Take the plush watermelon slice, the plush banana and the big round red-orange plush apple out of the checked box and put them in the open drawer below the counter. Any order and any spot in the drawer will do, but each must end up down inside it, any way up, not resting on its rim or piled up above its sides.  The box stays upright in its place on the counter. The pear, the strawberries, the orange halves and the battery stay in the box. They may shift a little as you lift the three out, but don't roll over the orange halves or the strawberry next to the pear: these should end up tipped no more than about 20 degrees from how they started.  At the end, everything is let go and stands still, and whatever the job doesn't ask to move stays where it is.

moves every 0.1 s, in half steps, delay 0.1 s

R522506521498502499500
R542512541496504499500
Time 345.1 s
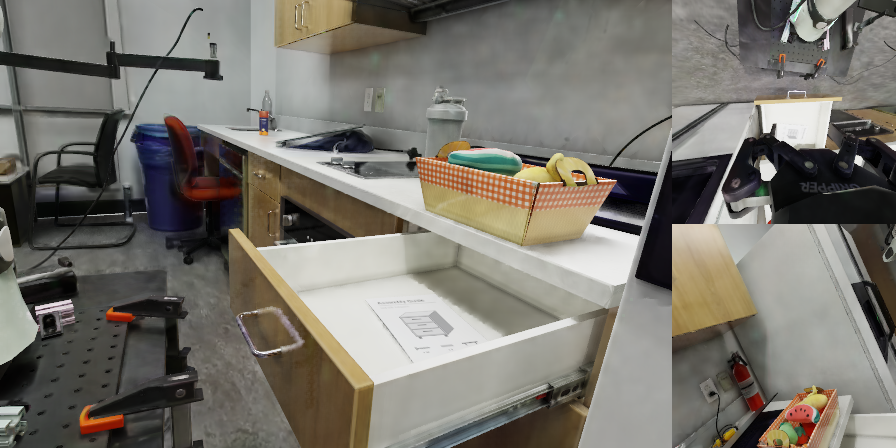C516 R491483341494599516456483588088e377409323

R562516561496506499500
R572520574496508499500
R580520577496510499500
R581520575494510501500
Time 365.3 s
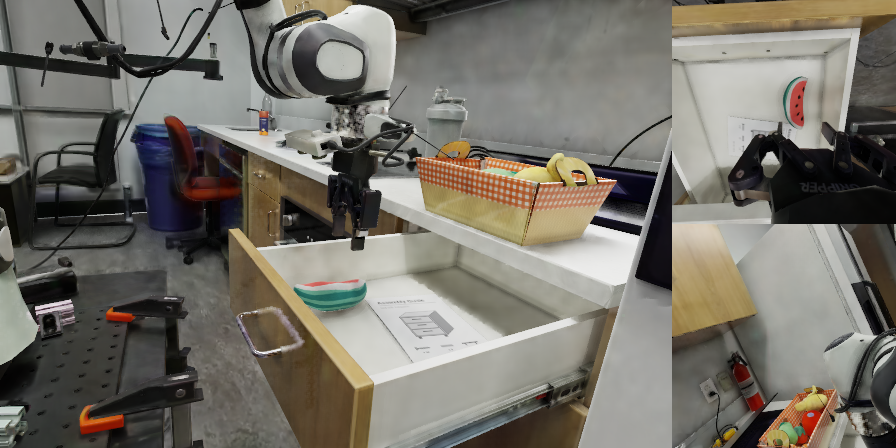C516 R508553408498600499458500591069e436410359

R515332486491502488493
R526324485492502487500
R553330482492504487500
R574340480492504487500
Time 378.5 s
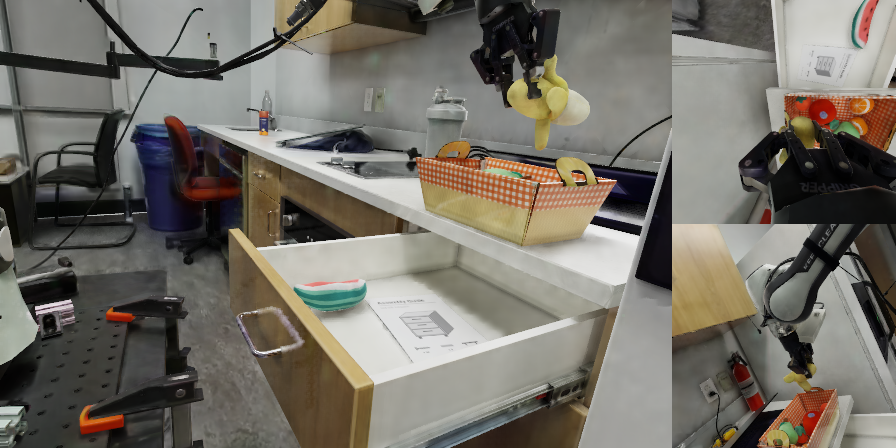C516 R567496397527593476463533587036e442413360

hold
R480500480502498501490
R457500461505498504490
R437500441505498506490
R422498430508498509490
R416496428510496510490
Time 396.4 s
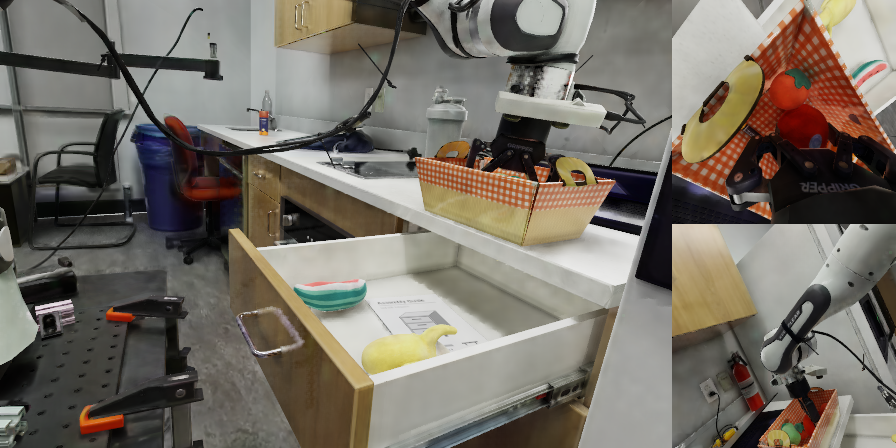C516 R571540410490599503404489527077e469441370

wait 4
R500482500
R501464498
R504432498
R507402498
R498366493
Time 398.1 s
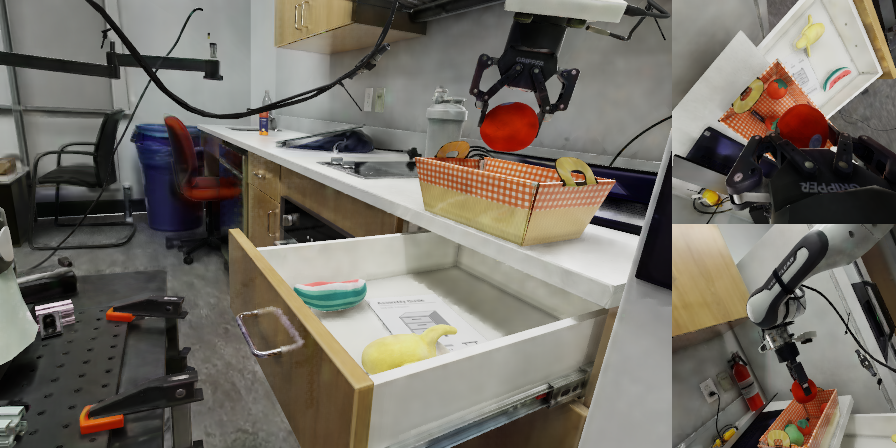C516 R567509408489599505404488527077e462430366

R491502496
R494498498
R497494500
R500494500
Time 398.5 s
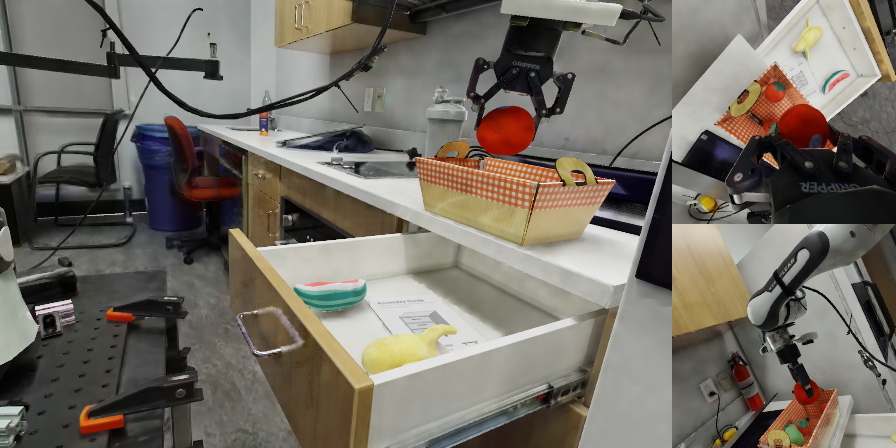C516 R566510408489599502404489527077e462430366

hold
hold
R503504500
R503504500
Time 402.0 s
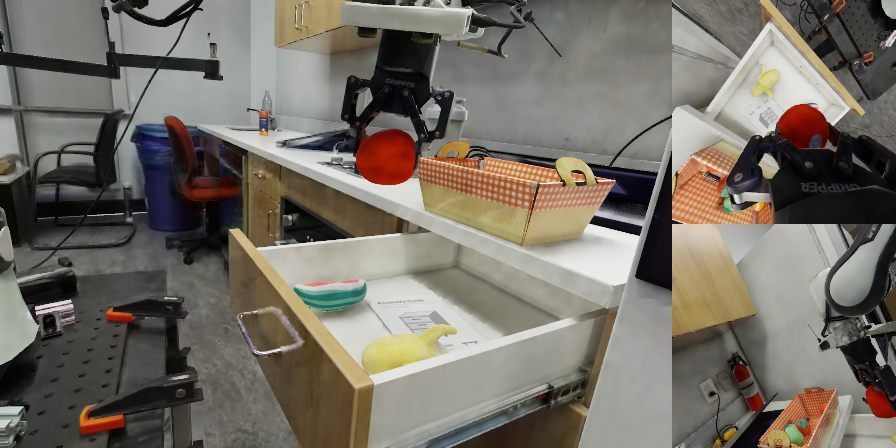C516 R516524384490599500408490538077e424404345

R462584477500510497490
R470586480500510497490
R479592485500510497490
R486598489498510499490
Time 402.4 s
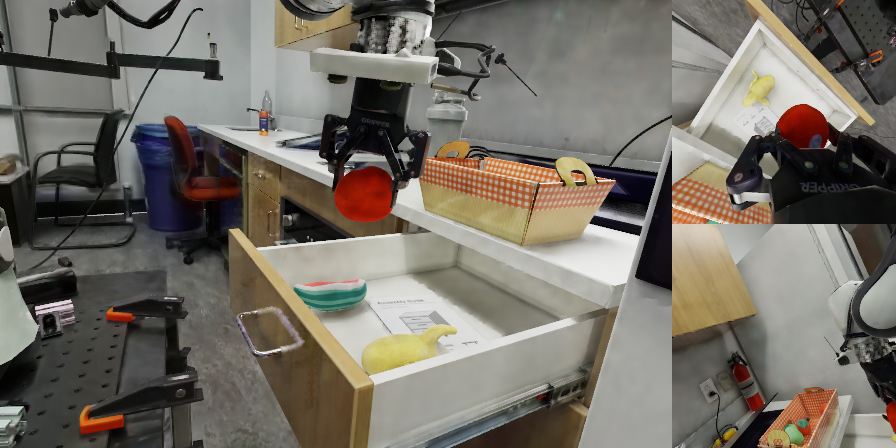C516 R510537382491600500409492541077e425404346

R490602493500510500490
R494602495500510500490
R495604496502508501490
R494604498502506501490
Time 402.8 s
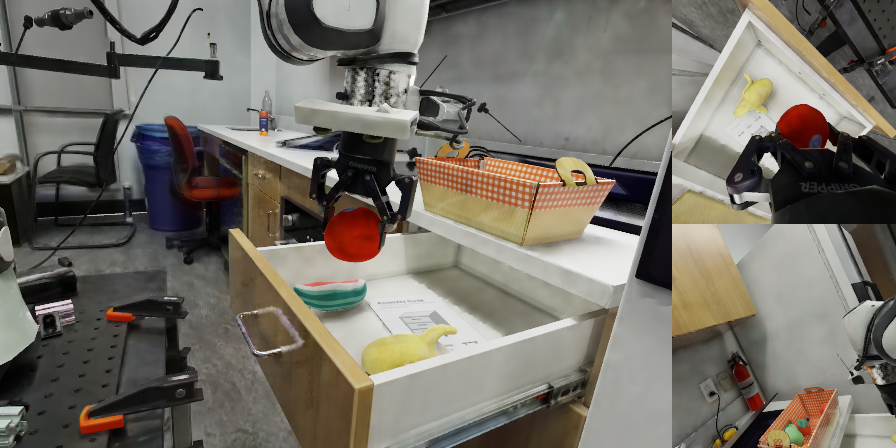C516 R508551380492600499410493543076e432407351

R494604498
R495600496
R499590494
R500574493
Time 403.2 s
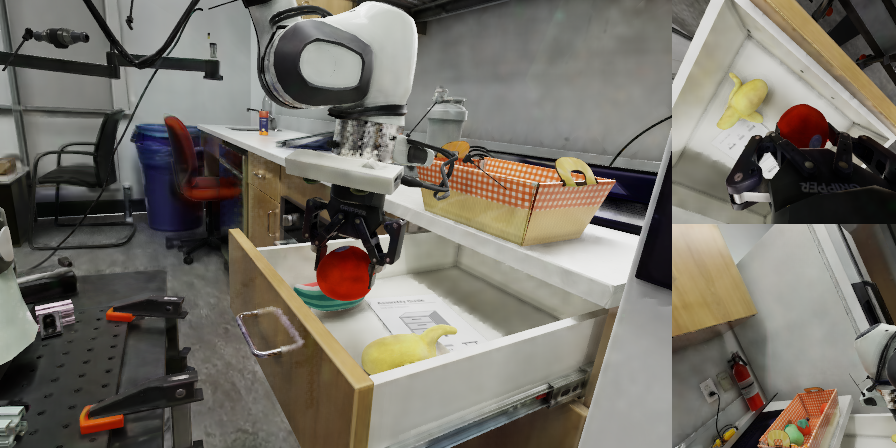C516 R506566380491600499411493544076e440411356

R503562492
R506550492
R508540493
R509534494
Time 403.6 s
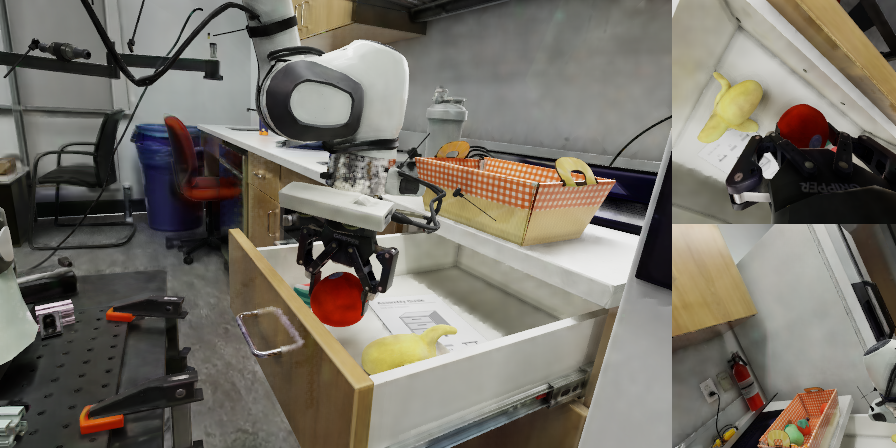C516 R504573380491600498411493544076e445415359

R511528496
R514522495
R514520495
R514520495
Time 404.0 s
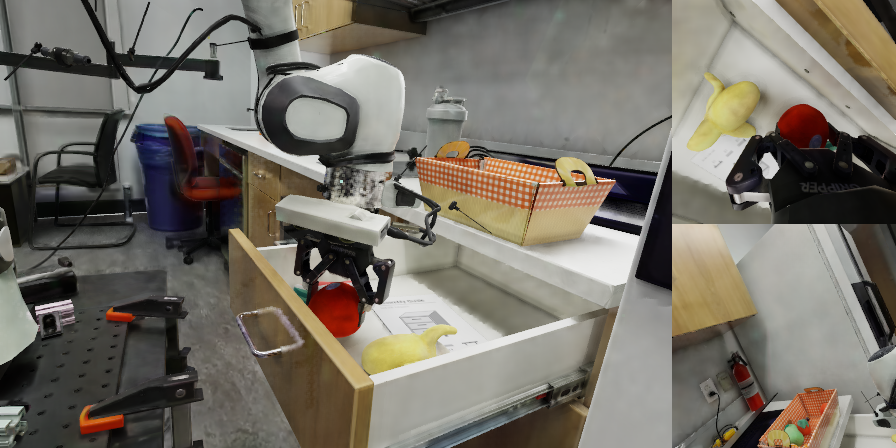C516 R504577379491600499411493544076e448417361

R515522496
R515520496
R515516496502502501514
R515512496502502501512
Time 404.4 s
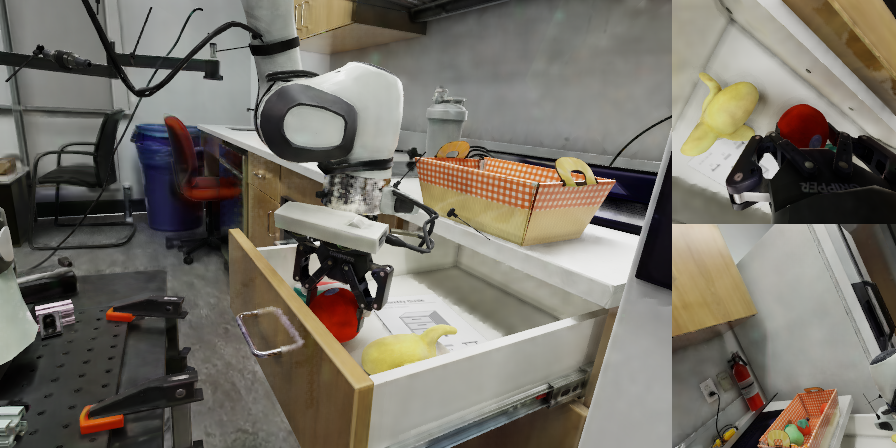C516 R503579379491600499411493544076e450418361

R517508497502502501512
R517506497503502500507
R515504496
R512504497
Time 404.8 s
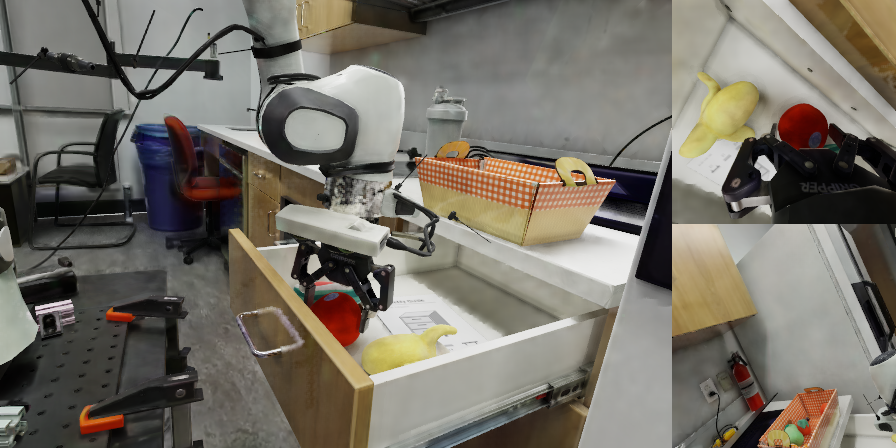C516 R504579379491600499411493545088e450419362

R510504497
R504504498
hold
hold
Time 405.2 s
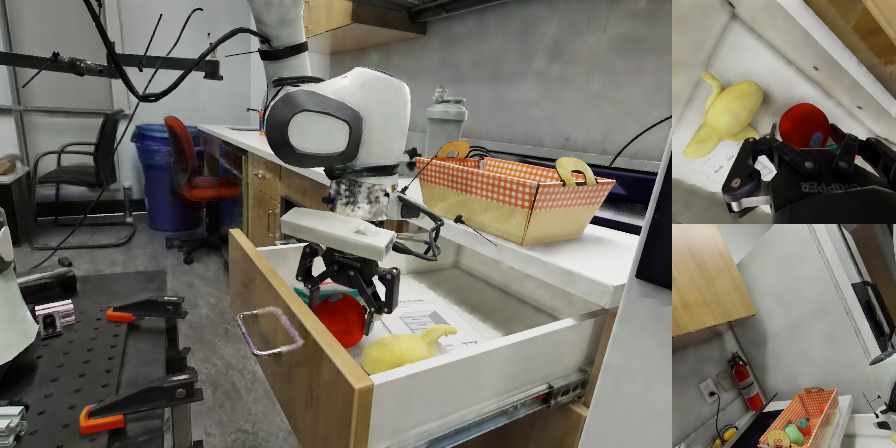C516 R506580379491600500411492545088e451419362

hold
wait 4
R502472501
R504448501
R507398500
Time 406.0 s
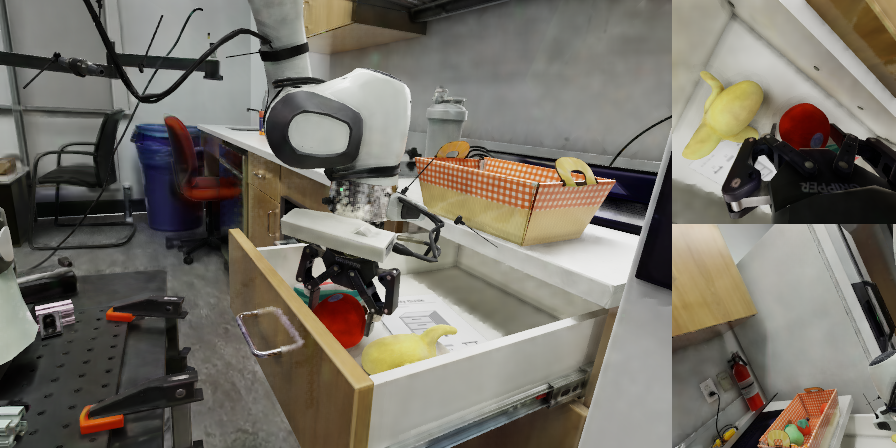C516 R506580379492600500411493545088e449418361

R507354498
R505326496
R497360498
R492362494
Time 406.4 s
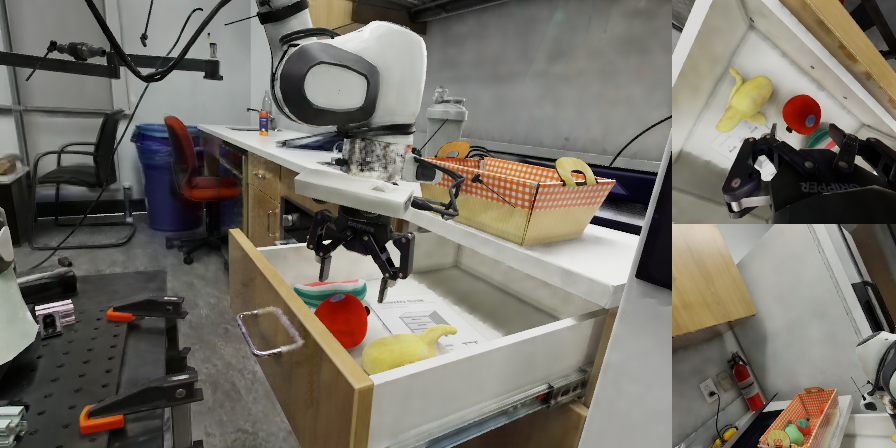C516 R510564380492600501410492544088e442412357

R484412491
R481446489495502504500
R481474489493502502500
R481490486493504502500
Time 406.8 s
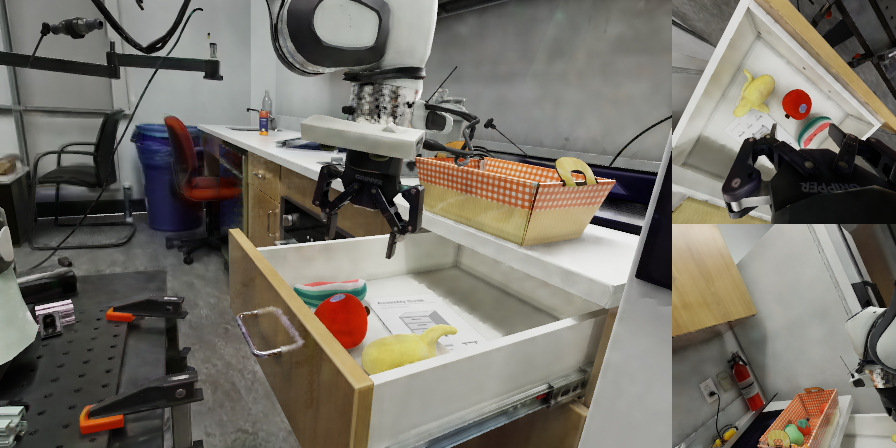C516 R511551380492600502410492543088e433407351

R482496487493504502500
R482496487493504502500
R486494489
R489492494
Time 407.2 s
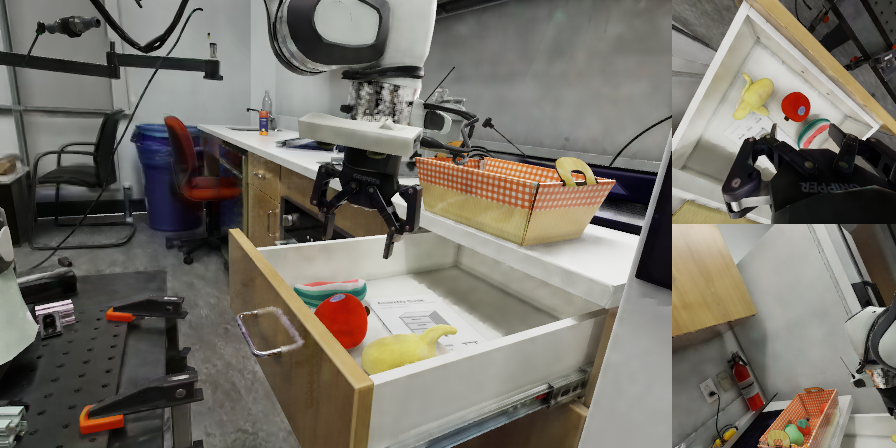C516 R509551379491600500411492545088e432407351

R492492497
R496492499
R498496499
hold
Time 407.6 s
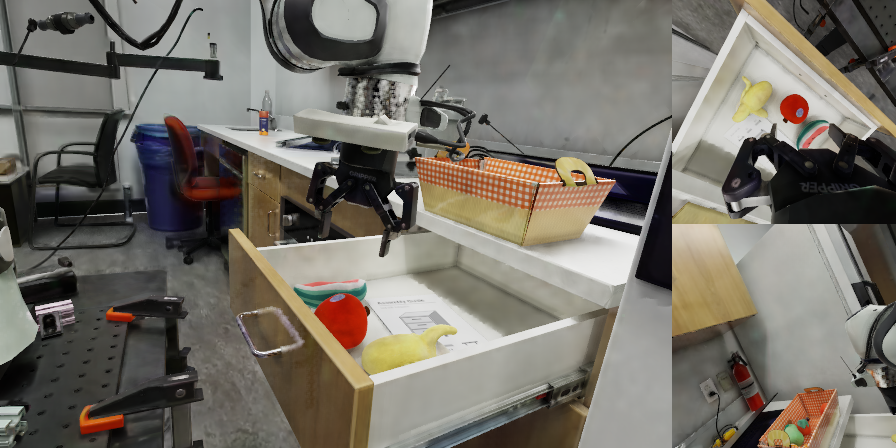C516 R508550379491600499411492545088e431406350

hold
hold
hold
hold
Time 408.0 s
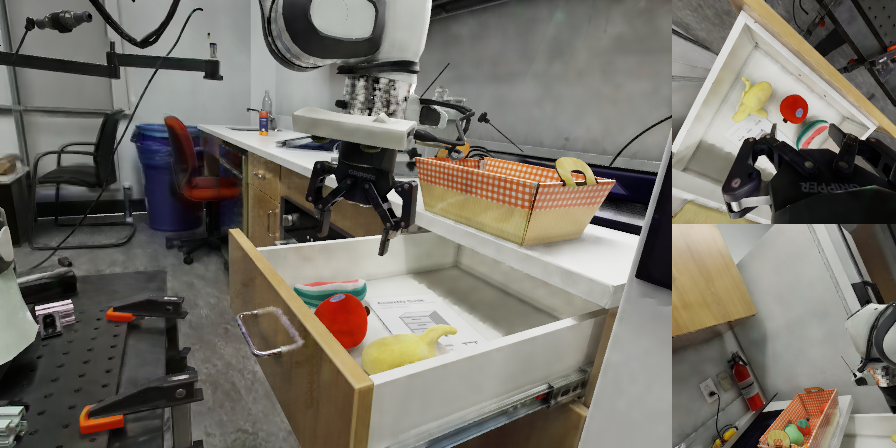C516 R508550379491600499411492545088e431406350

hold
hold
hold
hold
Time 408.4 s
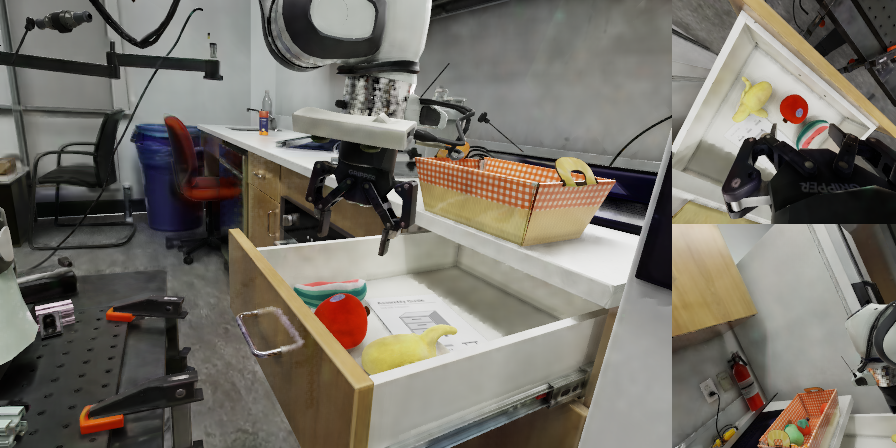C516 R508550379491600499411492545088e431406350

hold
hold
hold
hold
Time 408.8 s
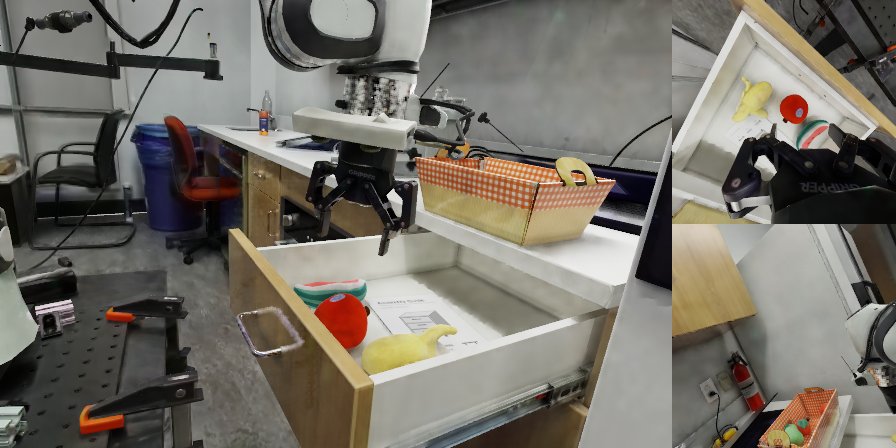C516 R508550379491600499411492545088e431406350

hold
hold
hold
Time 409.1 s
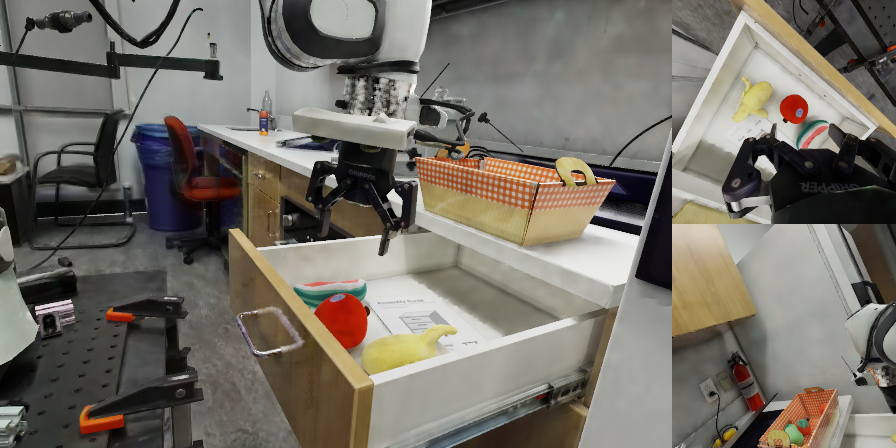C516 R508550379491600499411492545088e431406350

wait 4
R504500501
R504500501
R504500501
R504500501
done
